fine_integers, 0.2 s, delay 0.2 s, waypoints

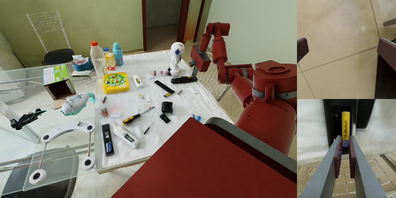R 432 -795 40, 9 -7 -99, 80 -59 11, 8. L 196 435 -409, 25 0 -97, 0 -100 0, 94. Base. Head -46 45. Camera 95 -42 585, 51 -50 -70, -71 -71 -1
43155,-79529,3994,27102,13768,707,835,19615,43465,-40850,-31172,54,-3882,9400,0,0,0,-8008,7786

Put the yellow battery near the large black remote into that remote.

43208,-79560,3702,27269,13661,768,0,19688,43444,-40790,-31163,48,-3913,9400,101,-32,2,-7959,7788
